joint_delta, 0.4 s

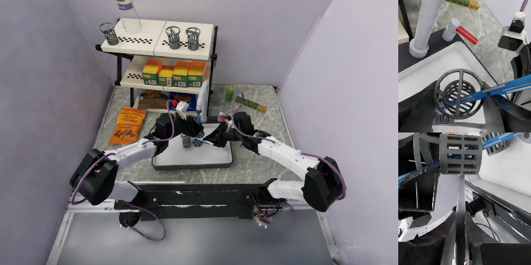R joints 31 73 43 -6 -30 79, 234 -26 180, 33 80 -50, -32 -40 -86, 13. L joints -36 82 41 27 16 -25, 312 12 181, 61 -76 -22, -61 -63 48, 57. Camera -131 33 864, 51 -3 -86, -3 -100 2

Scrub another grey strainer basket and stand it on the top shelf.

R504416448506471499487 L500500500500500500459
